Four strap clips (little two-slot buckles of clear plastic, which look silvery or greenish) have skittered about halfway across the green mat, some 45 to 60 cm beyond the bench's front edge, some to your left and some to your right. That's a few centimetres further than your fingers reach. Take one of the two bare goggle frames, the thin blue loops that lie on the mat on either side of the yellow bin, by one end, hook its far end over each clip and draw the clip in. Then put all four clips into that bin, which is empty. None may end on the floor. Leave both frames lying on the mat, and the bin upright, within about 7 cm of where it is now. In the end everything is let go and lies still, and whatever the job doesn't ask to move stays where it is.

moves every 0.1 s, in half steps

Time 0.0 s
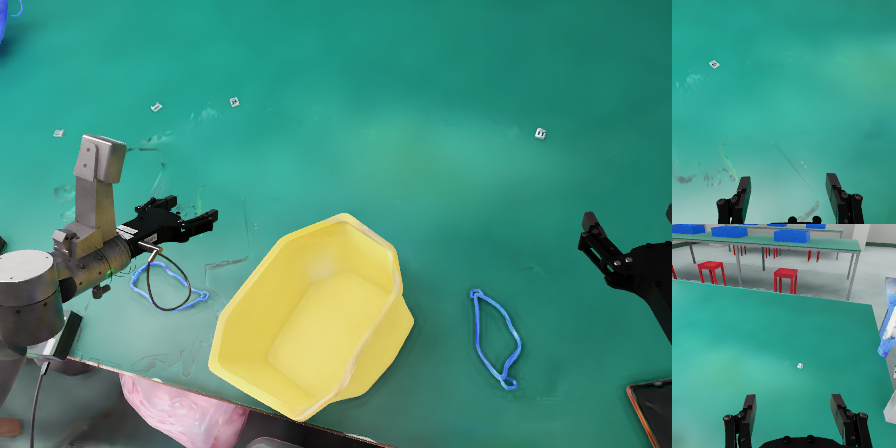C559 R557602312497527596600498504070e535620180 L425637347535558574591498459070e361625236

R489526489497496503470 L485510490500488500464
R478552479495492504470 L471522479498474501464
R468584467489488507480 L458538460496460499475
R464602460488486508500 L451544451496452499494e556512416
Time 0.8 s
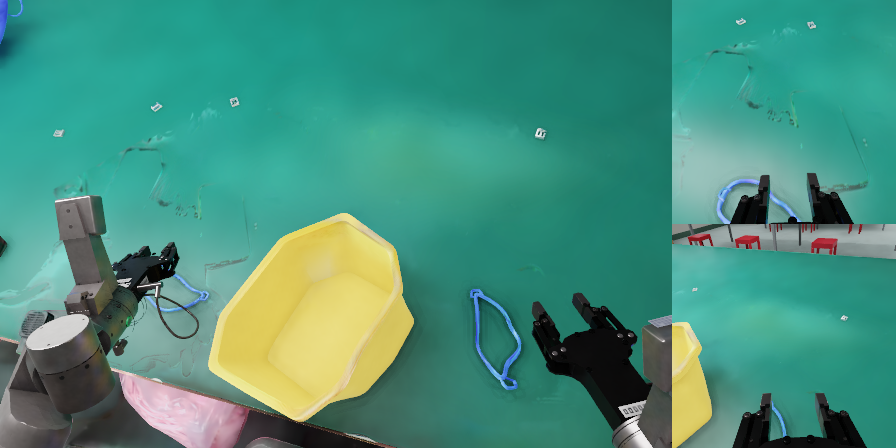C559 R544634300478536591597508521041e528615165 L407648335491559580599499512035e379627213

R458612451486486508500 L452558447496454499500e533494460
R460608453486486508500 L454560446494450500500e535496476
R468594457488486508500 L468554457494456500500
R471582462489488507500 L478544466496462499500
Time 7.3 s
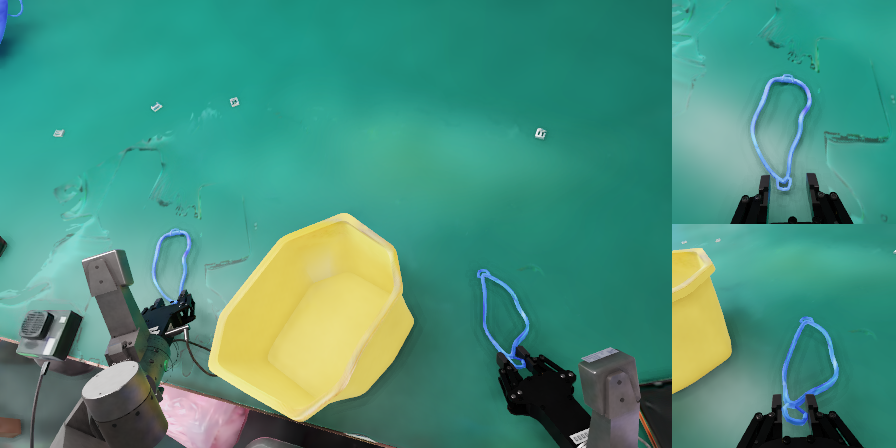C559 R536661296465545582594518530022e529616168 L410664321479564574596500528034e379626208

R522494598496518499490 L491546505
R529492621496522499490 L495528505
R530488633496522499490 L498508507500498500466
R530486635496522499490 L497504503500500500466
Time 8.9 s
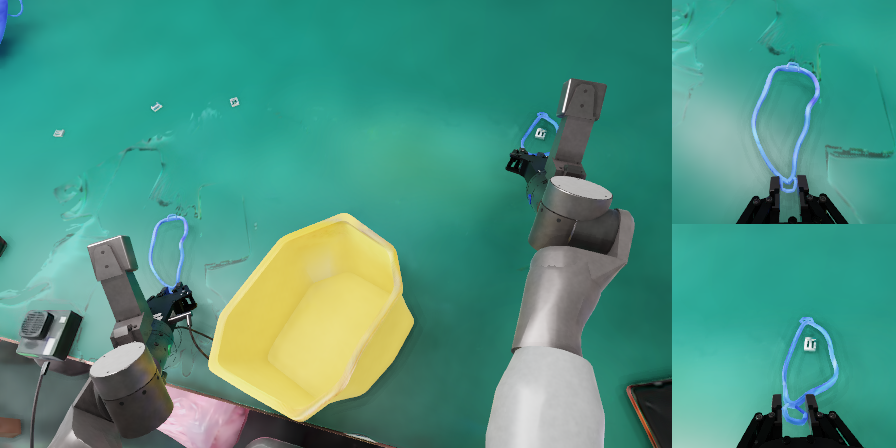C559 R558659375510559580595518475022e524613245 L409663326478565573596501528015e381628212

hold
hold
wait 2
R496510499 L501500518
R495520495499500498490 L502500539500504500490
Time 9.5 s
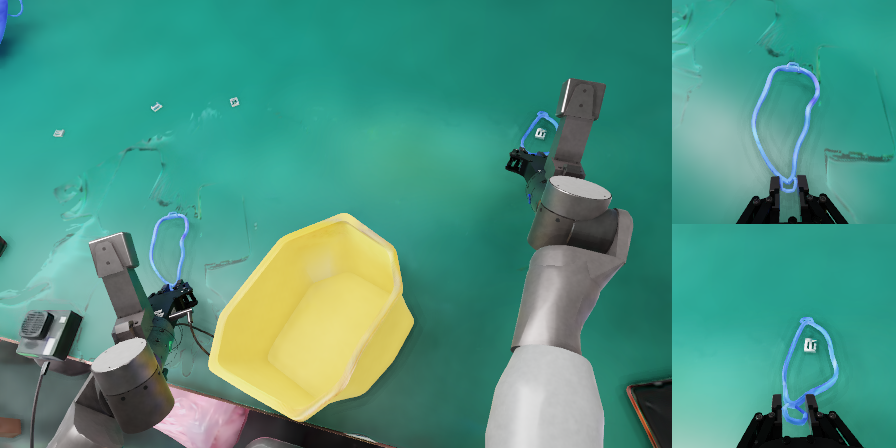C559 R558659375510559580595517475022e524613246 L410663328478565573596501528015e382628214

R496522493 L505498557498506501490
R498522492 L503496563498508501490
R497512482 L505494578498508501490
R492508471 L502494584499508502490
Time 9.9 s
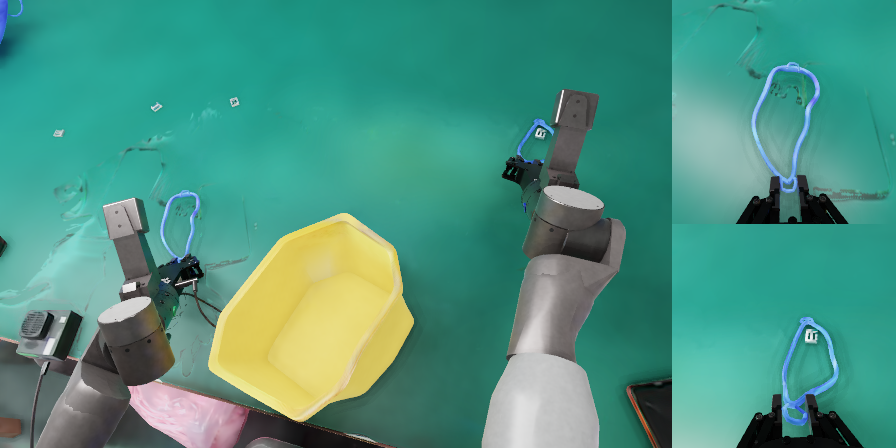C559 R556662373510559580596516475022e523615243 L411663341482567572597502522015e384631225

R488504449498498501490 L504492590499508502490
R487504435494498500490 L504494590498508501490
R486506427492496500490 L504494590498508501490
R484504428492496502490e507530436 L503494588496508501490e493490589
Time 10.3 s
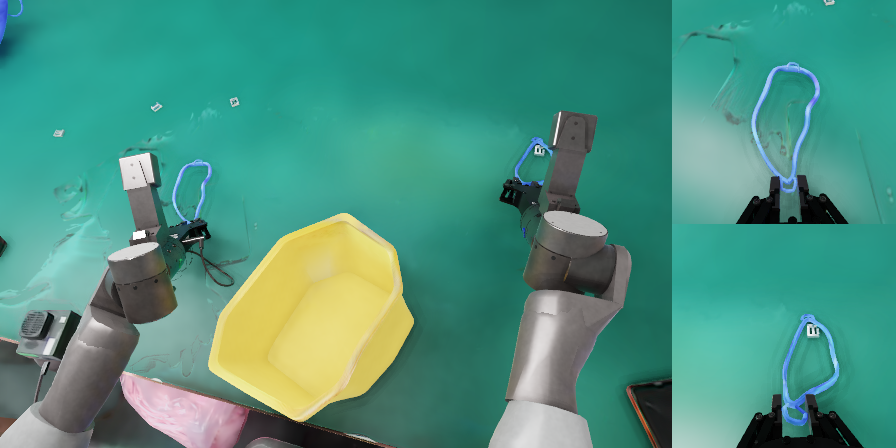C559 R553662361508563578596516477022e522622233 L412663358487569572599502516015e386631241

R484504428492498502490 L503494588496510501490e491484589
R484506428492498500490 L502490591499510502490
R482506428492496500490 L505494588499510502490
R484506428492496500490 L503494588499508502490
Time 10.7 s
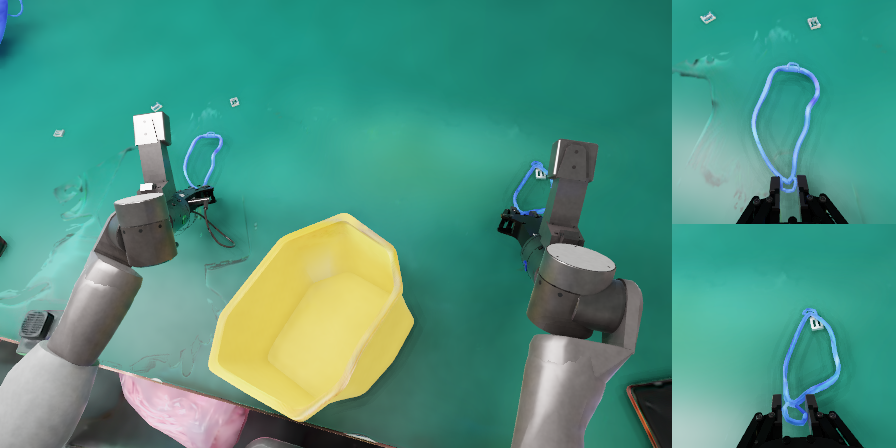C559 R550662349507566575596515478022e523626223 L413662373491570571599503510015e385628256

R482504428492496500490 L505496588496508501490
R482504426492496502490 L505496586496510501490
R487504444 L505494586497510503490
R493504458 L502494584497508503490
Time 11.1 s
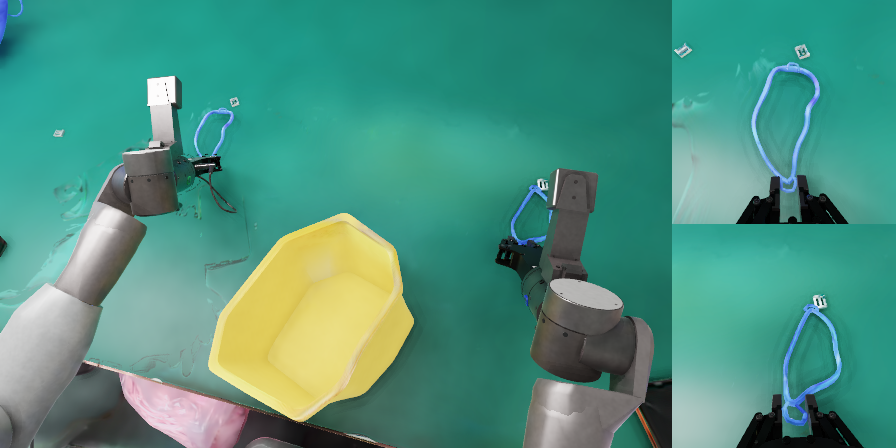C559 R547663335505570572597515480022e522628212 L415662392496572569600504502015e386619273

R496494478 L504494576498508501490
R499482490 L499494565499506502490
R508470500504506499490 L497496551499504502490
R518466504509510495490e496502495 L501496543498504501490
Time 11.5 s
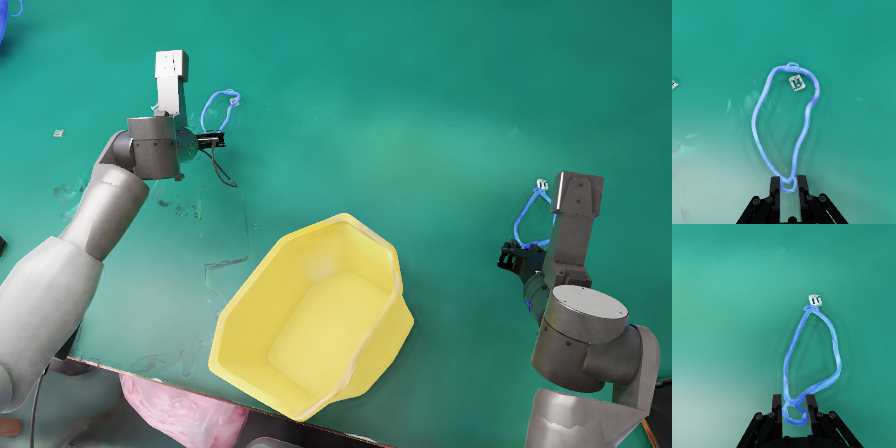C559 R547660333506569572596515478022e521629210 L415661403498573568600504499015e388612283

R546486508514516496490e502500493 L501498533
R573508511514518496490 L501498527499502502490
R589524507513522494490 L504498514
R588522509513522494490 L504498505
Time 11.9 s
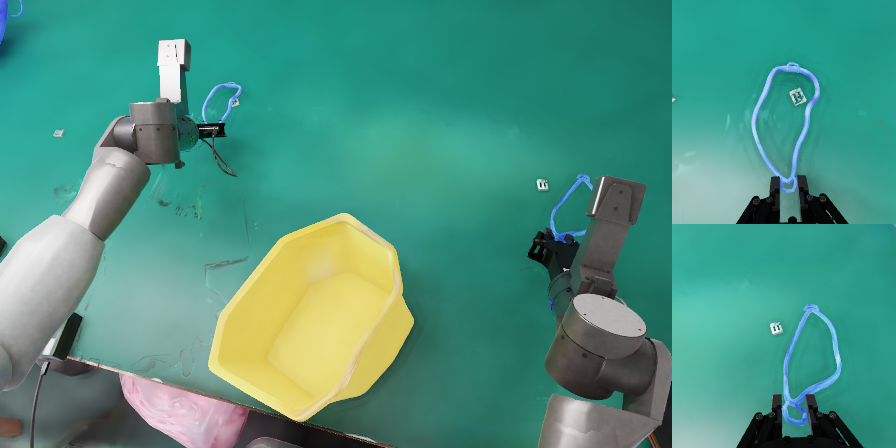C559 R562659337519559578593514466022e521628210 L415661408498574568600505497015e390607288

R559530505508514498490
R538534502504508499490
R517534502
R508532500
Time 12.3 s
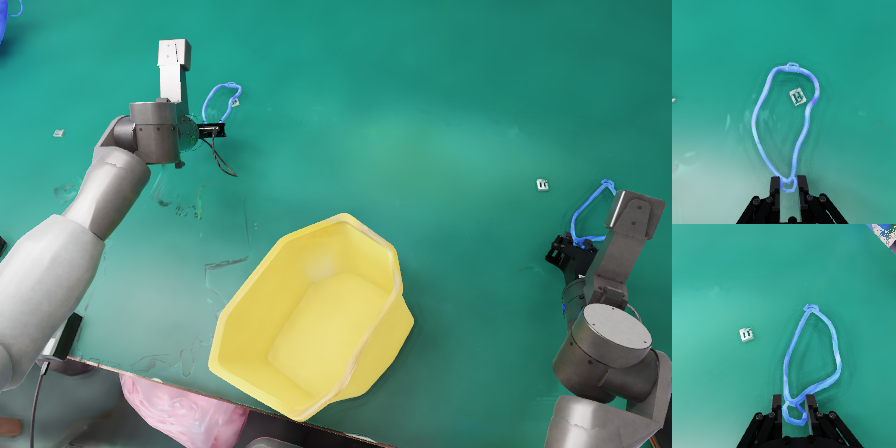C559 R569665337524557579591514462022e521628210 L415661408498574568600505497015e390607288

R502518499
R499506498
hold
hold
R500500500500500500520 L501510496
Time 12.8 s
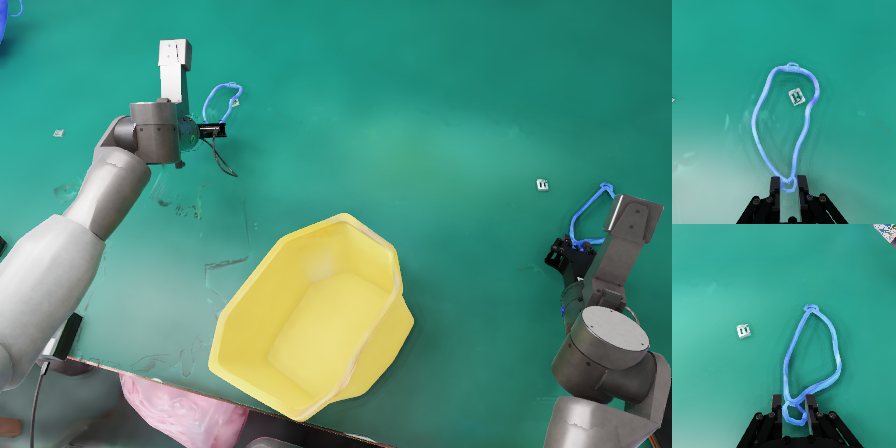C559 R569667337524557578591514462022e521628211 L416661408499573568600505497015e390607288

R500500500500500500520 L502522491502502499490
R500496500500500500517 L501526489
R500492500 L495524491
R501470502496496499500 L491512484
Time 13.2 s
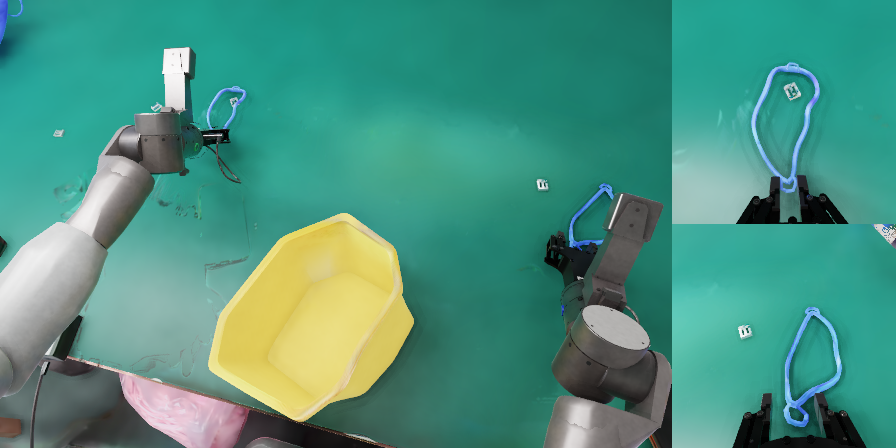C559 R568666337524558578591514462040e522628211 L416664407500573569600504496015e389609286

R501450502491492496500 L488508470
R499442527488486495494 L482506441
R492454548484484496494 L478506419
R487476582482482495500 L475510407
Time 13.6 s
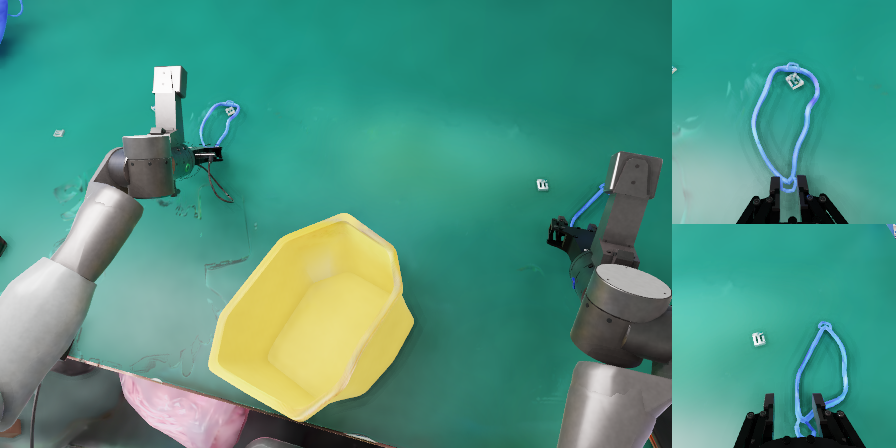C559 R567659340519565574594509468036e528626216 L414664397499573569600505496015e384615278

R481494607479480493500 L475508407498500499490
R481510598480482495500 L475506407
R488514584482484495500 L475506407
R492518556486488495500 L475508407
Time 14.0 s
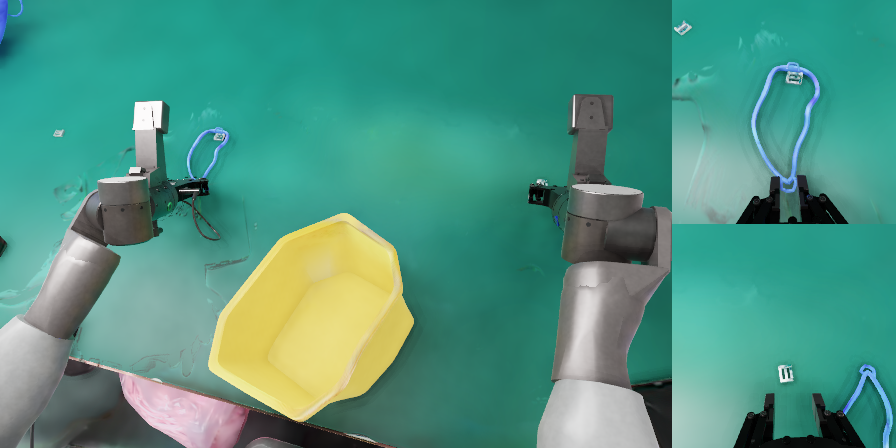C559 R563662360512575565598501481035e534614238 L410665377500573568600504496015e376624261

R493514537493492498500 L473508408
R498508515 L479506431
R499504504 L485506454
L490494478e477496492
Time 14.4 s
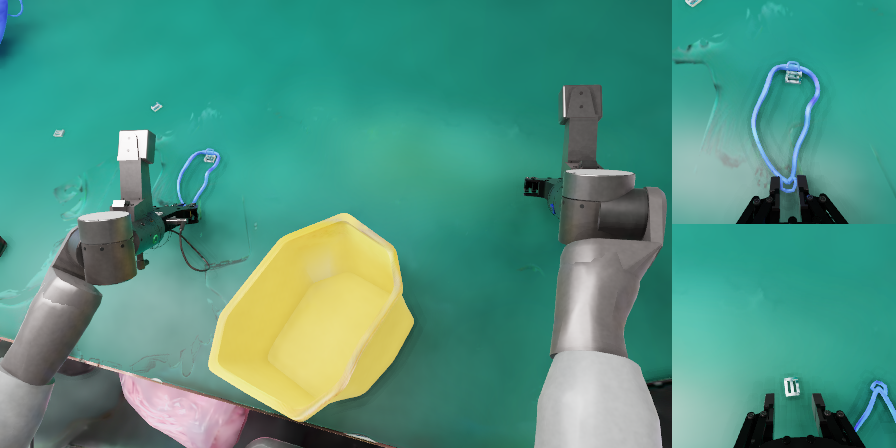C559 R563663363511576564599500484035e534611243 L407665366500573568600503496015e372626251

L491482490e481492505
L488470508499496502490
L488464518498494501490
L467476555500490500490
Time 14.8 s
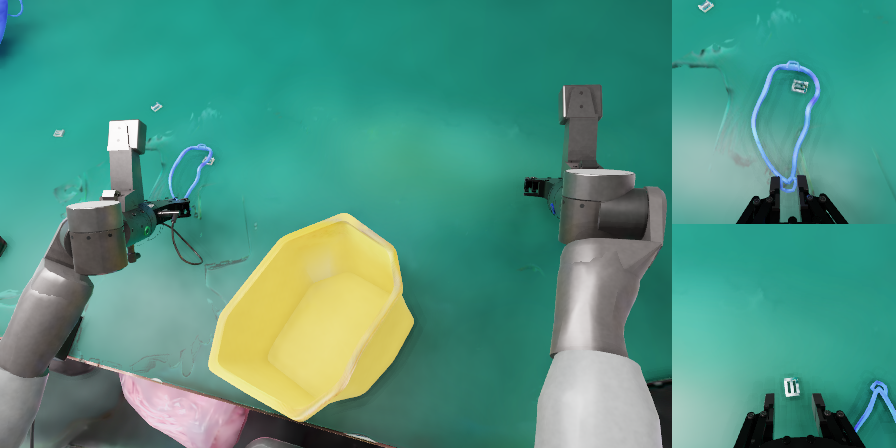C559 R563663363511576564599500484035e534611243 L405661366498574567600504498015e372626253

L445494581500488500490e487470568
L426500603499484502490e481458584
L418498611499484502490
L423496612498484501490
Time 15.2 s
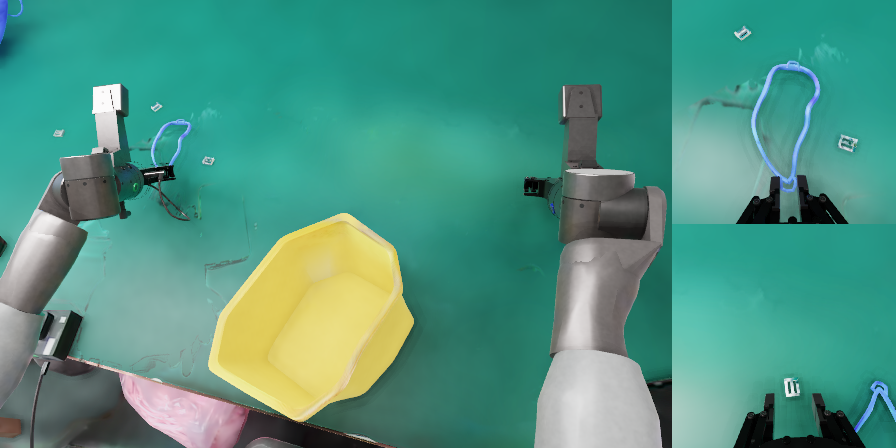C559 R563663363510576564599500484035e534611243 L392661387492575565600504508015e371618270

L420498611499484502490
L431498598499486502490
L439498581499488502490
L458498557498492501490
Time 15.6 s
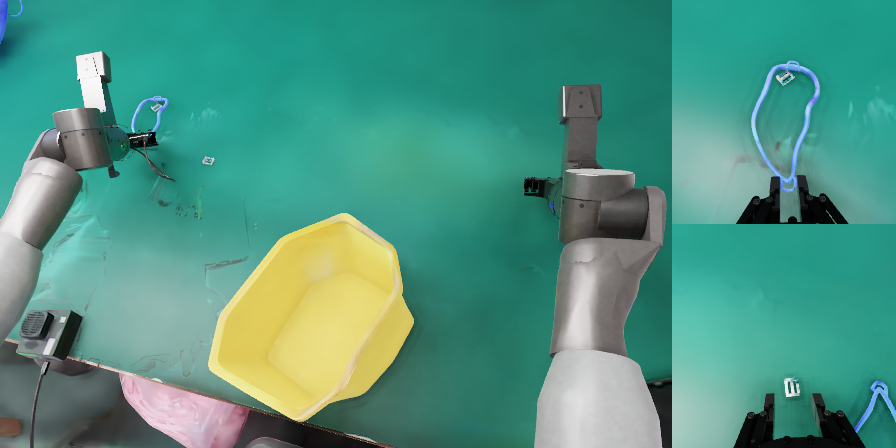C559 R563663363510576564599500484035e534611243 L380661405485576564598505517015e374607284

L473498538
L488498518
L495498505
hold
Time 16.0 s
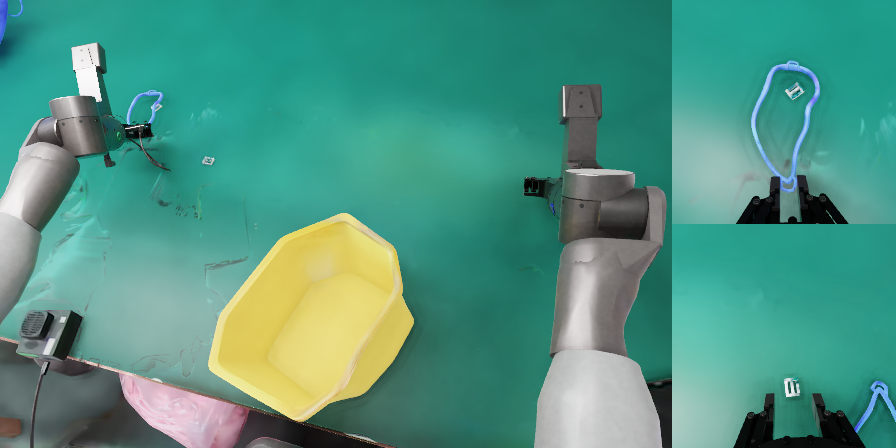C559 R563663363510576564599500484035e534611243 L377661409485576563598505518015e376603288

hold
R503516510 L500512500502498499490
R504530522 L500522500504498499490
R503530518 L501526496
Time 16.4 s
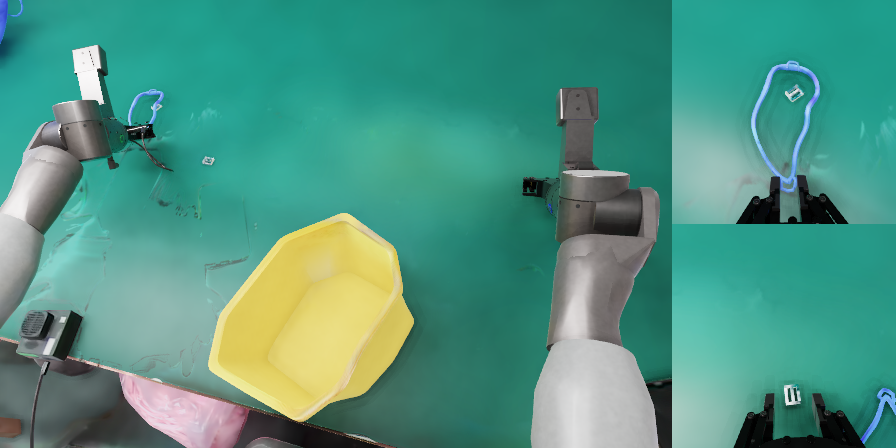C559 R563667365510576564599500484035e534609246 L377663409485575565598504519015e376604288

R502520514 L498524492
R503514512 L499512482
R501512510 L500508469
R502504506498500501466 L496506439
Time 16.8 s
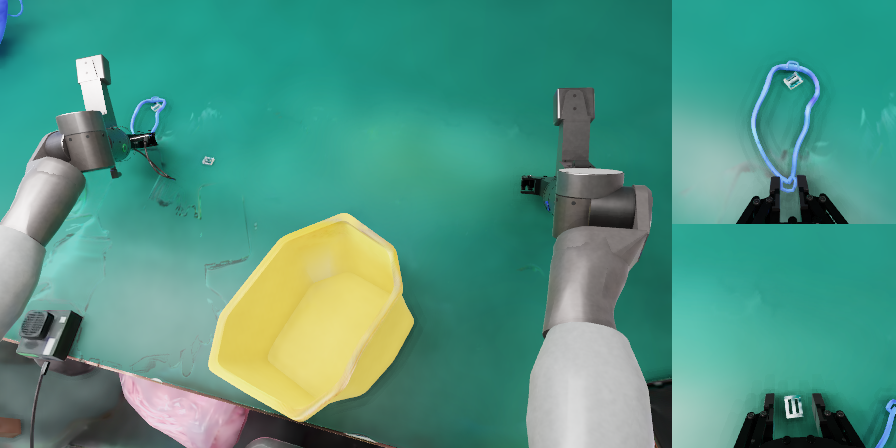C559 R564669368510576564599500484029e533606249 L378664405485575565598504519015e374608284

R500504500498500501466 L493506415
R499502498500500500478 L494508402
R499500498500500500487 L496508402
R499484498500500500487 L495506404
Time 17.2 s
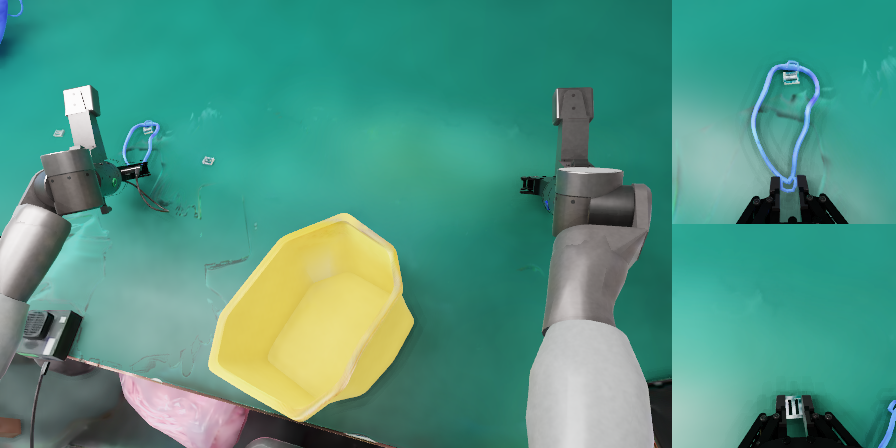C559 R563670368510576564599500484015e533606249 L378665389485575565598504519015e367616270

R499466496500500500487 L494506402
R490446492 L494506402
R482438486 L494506402
R485460492 L495506427
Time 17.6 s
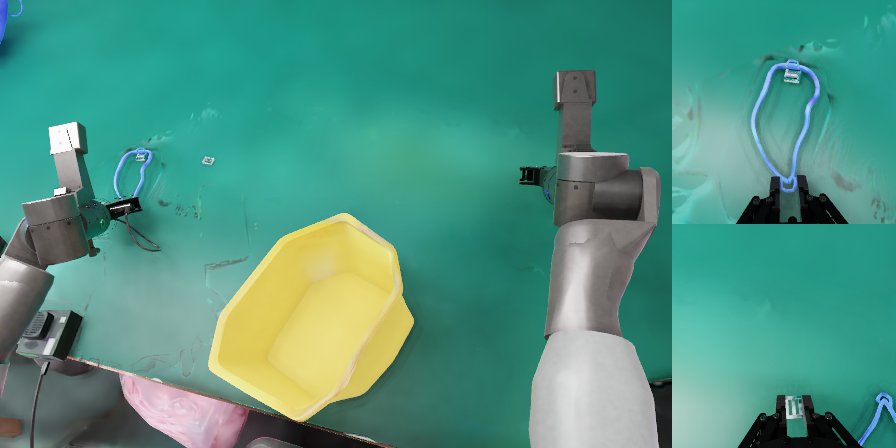C559 R561661366510577563599500484015e534608246 L378665371485575565598504519015e362622254

R498486499 L495504452
R503502497 L496492478
R503502497 L495482491
L487472506498496499490
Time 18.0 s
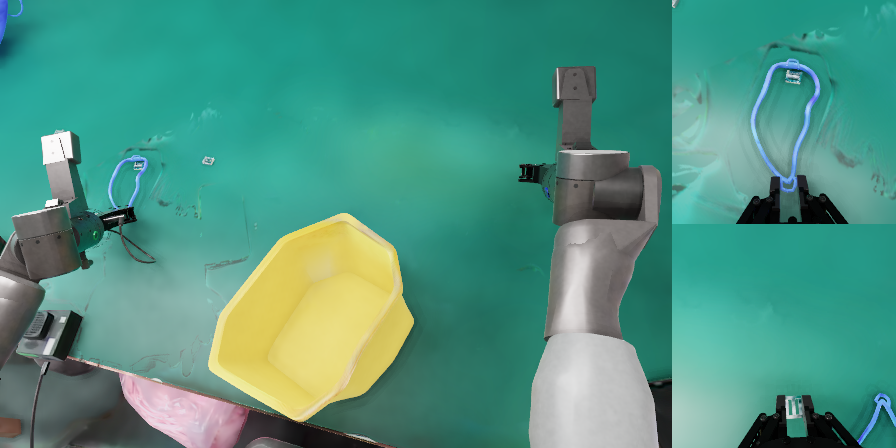C559 R561659366510576564599500484015e534609246 L377664365485575564598504518015e361622249

L479466514498492499490e496492522
L443476542500488500490e484480542
L408490566501486502490
L386500577499482502490
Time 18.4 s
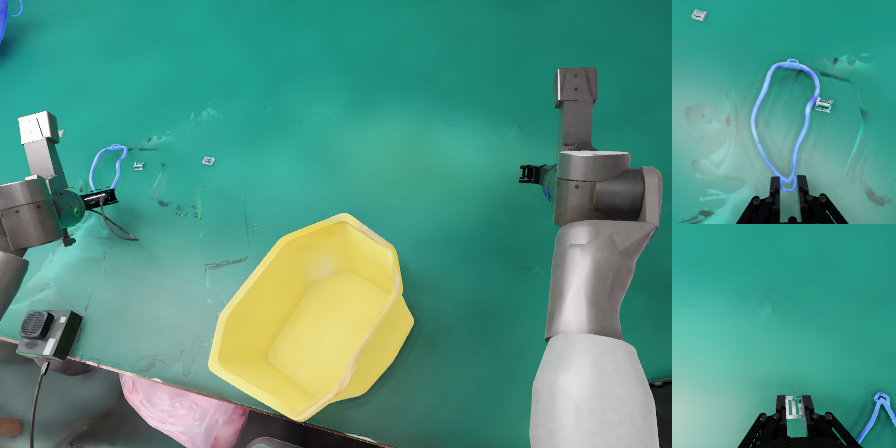C559 R561659366510576564599500484015e534609246 L368661372481576562597504525015e359619256

L379496583498480501490
L380498585498480501490
L380498585498480501490
L393498573498482501490
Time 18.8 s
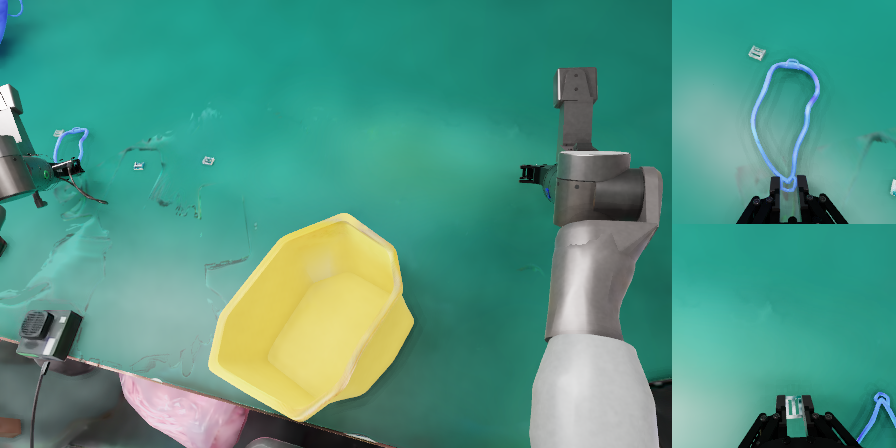C559 R561659366510576564599500484015e534609246 L343661390473577558592504538015e358610272

L405496563498484501490
L435496545498490501490
L454496529500492500490
L477498515
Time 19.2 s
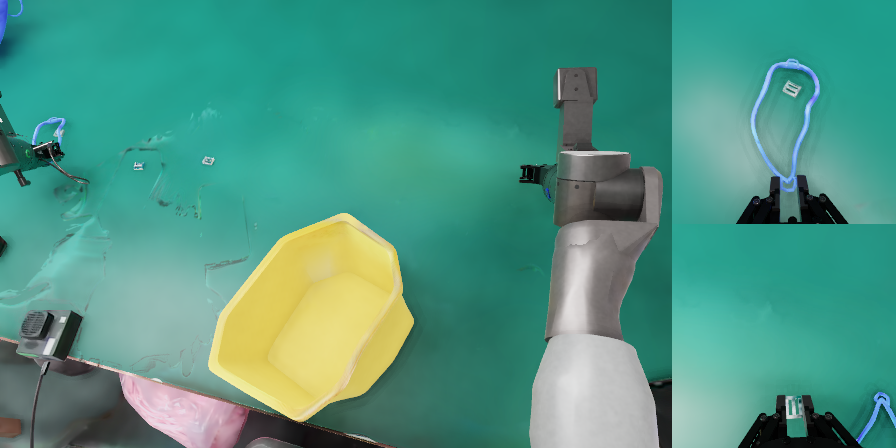C559 R561659366510576564599500484015e534609246 L331661398469577555590504544015e360601283

L490498503
hold
hold
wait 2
R475488486498498499490 L497512497501502502490
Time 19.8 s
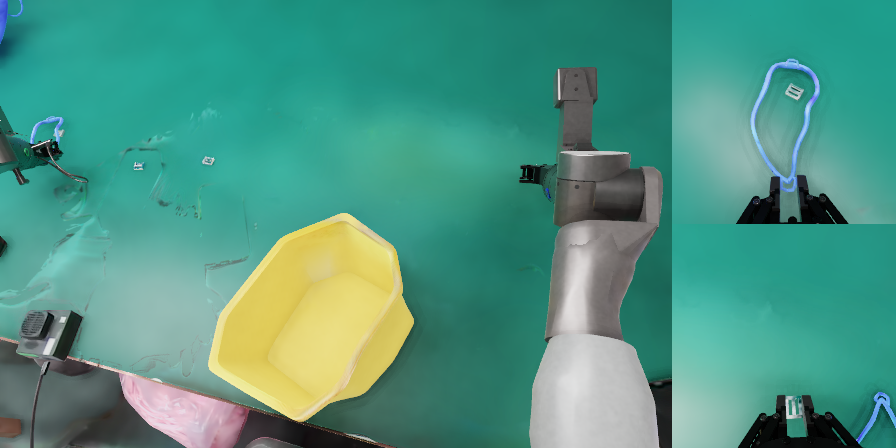C559 R560659365510577563599500484015e533609245 L331661399469577556590504544015e360601283

R451476472496494499490 L498522494502502501490
R416462459498488501490 L500524492
R398456445496484501490 L500520494
R391452441496482499490 L505510486
